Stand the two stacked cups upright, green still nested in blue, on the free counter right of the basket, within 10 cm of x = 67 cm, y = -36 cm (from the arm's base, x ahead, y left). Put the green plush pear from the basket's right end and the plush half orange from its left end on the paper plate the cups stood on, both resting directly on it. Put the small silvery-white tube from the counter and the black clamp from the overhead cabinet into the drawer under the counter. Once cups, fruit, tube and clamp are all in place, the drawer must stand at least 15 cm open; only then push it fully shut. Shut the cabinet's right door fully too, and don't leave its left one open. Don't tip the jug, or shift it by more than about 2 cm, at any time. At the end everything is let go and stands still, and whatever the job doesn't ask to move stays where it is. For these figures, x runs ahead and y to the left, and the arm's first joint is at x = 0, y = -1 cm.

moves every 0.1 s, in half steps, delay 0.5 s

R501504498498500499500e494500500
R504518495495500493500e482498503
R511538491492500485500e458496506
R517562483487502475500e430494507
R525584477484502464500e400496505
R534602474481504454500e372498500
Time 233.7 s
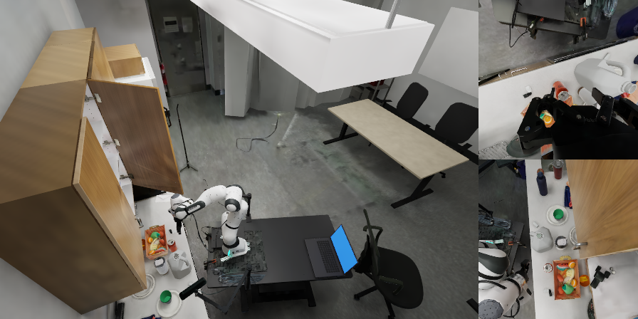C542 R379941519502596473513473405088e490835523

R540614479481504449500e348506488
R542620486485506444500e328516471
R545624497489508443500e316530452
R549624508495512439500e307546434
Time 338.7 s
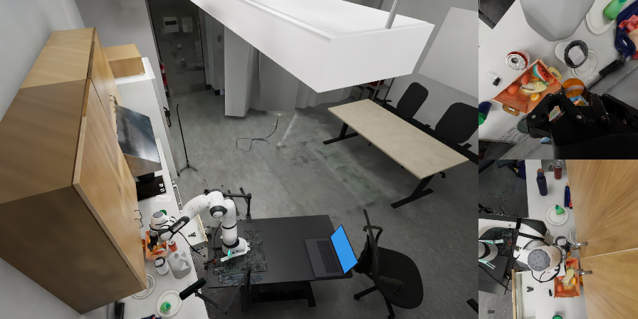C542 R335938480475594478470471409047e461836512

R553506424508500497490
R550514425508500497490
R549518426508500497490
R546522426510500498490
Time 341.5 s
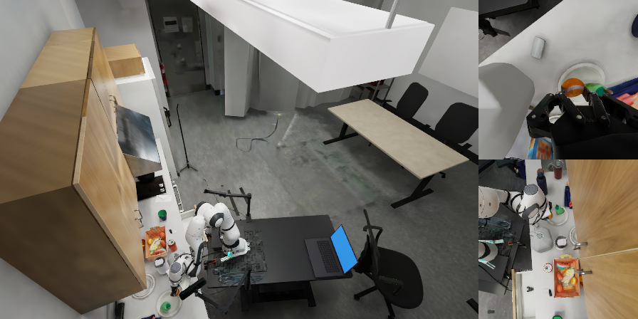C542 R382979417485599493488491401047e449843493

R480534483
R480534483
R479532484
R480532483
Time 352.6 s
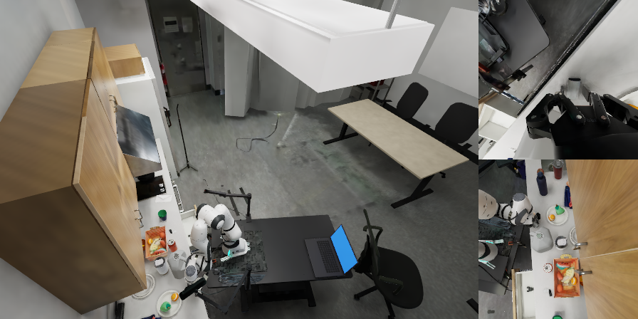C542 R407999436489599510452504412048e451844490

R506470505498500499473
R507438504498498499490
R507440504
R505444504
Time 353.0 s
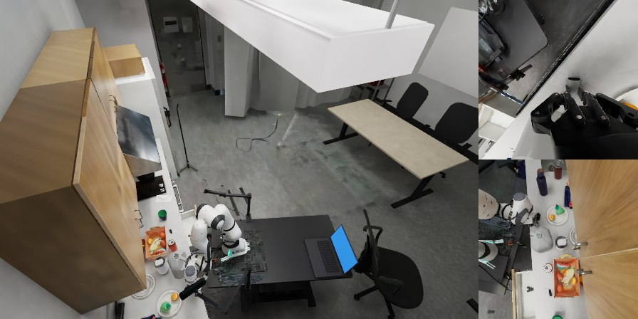C542 R406998436489599510452503412027e451844490

R502458510
R502470513
R501476511
R499480507
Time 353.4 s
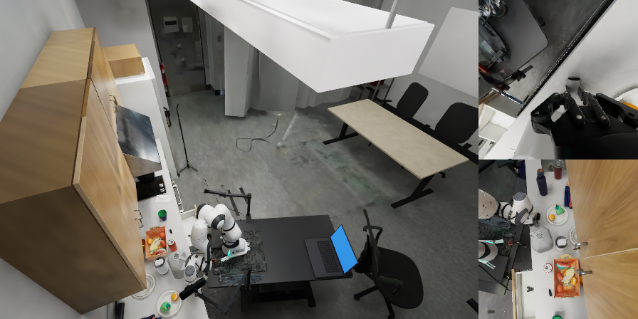C542 R407997435490599510452504412027e452843490

R499484504
R500492503
hold
hold
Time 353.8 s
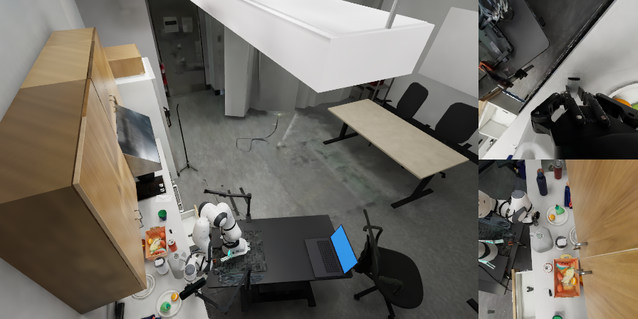C542 R407993435490599509453503412027e455841493

R500504497
R498504496
R498502496
R498502496
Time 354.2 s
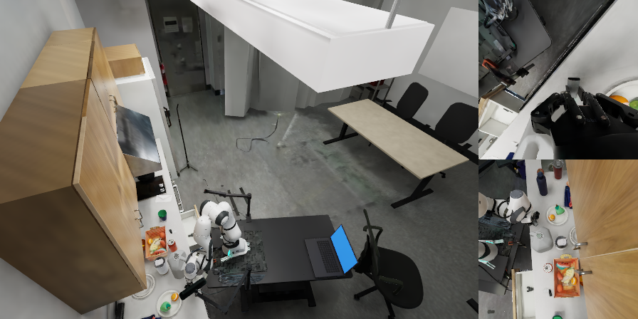C542 R407991436489599509453503412027e457840495

R498502496
R498502496
R498502496
R498502496
R498502496
R498502496
R498502496
R498504496
R500504497
R498504499
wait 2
R508468509505492494490
R517436517512484486490
R535406542513478479490
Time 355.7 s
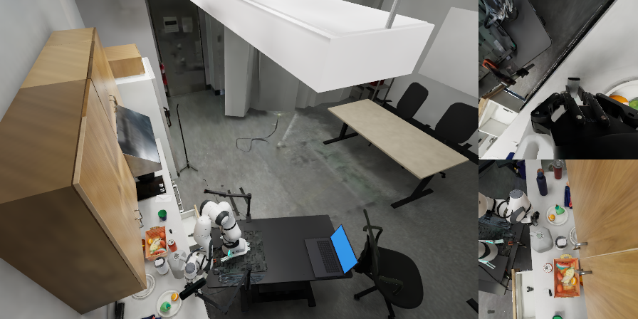C542 R407991436489599509453503412027e458840495

R549384565513474477490
R554392584510474480490
R553406594506478484490
R553426600503480487490
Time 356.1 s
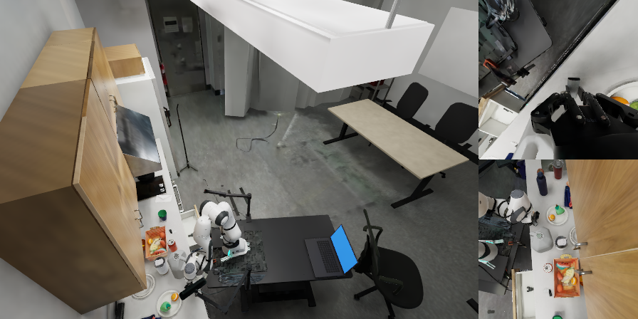C542 R408990436492599510455505411027e458840495

R547440608501482487490
R538448611499484486490
R533452611498486487490
R521458612496486489490
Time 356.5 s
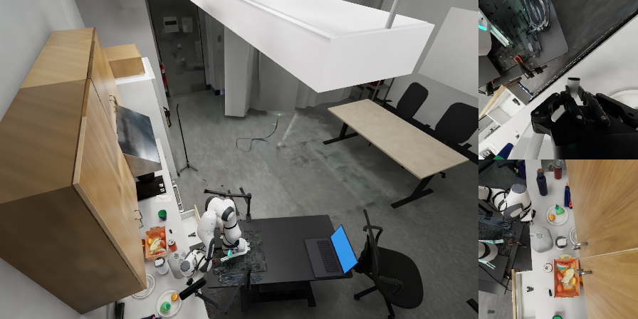C542 R414977442504599517467517407027e468836502

R516462612495486488490
R510466613494486489490
R500474612494488489490
R492480612492488491490
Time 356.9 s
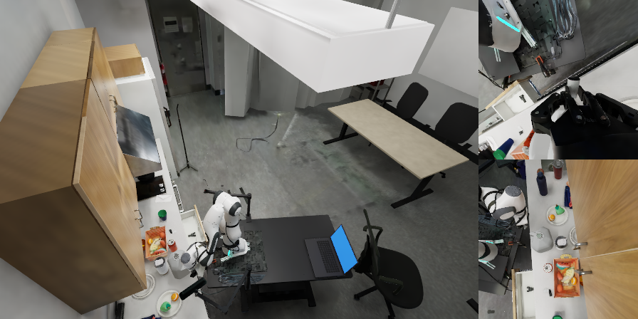C542 R420969454511598519479521405027e480834511

R486484613494488492490
R479490615494488495490
R476496615495488496490
R476500612495488496490
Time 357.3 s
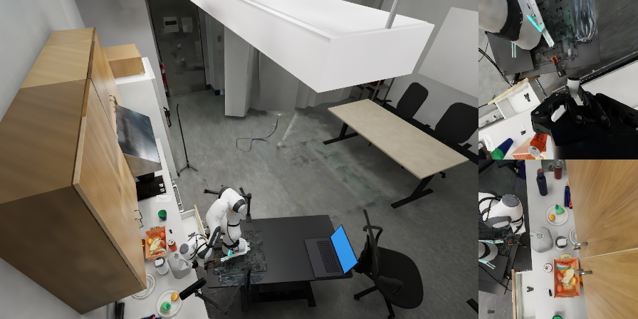C542 R421964469517597519488522403027e488835519

R474504611495488496490
R471506608494490498490
R470508607496490499490
R468512605496490499490
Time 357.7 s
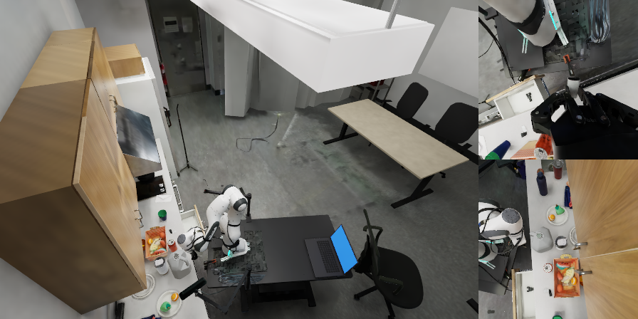C542 R418962483523596516495518402027e493836523

R465516603494490500490
R461520602496490502490
R454524601496490502490
R451526601497490503490
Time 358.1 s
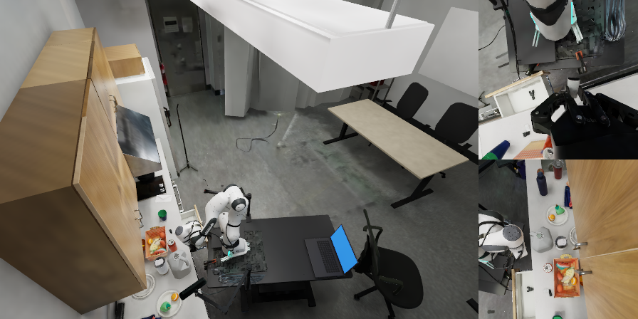C542 R414963497525596514501514401027e493836525

R450526600497492503490
R451528601497492503490
R451528601496492505490
R454528598496492505490
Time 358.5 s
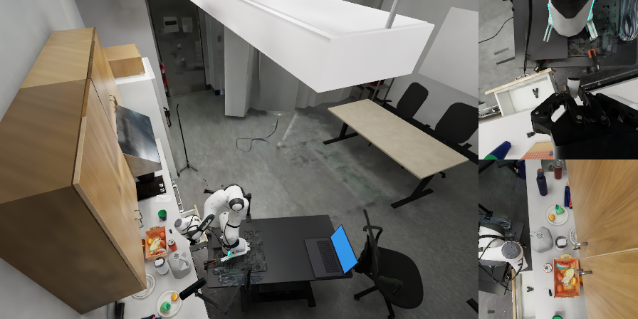C542 R410964511526596512506510401027e492836525

R464522577499492504490
R467520567502494504490
R473516558502494504490
R474514554502494504490
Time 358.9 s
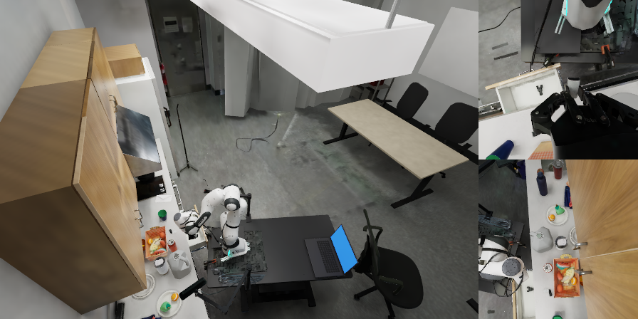C542 R404967524525596509510507401027e487835525

R476514551502496504490
R479512548502496504490
R481512542503496505490
R484510536503498505490
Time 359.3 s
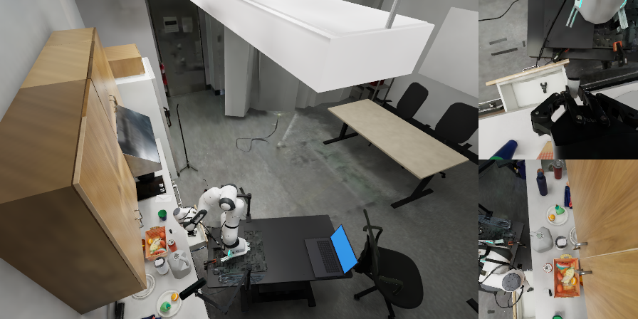C542 R400969534525597507513504401027e481835524

R484510534
R487508533502498504490
R487508533
R489508528
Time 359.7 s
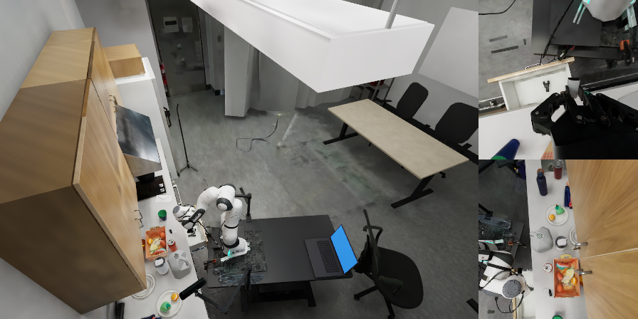C542 R398971539524597506515503401027e477835524

R489506522
R491506516
R491504513
R492504512
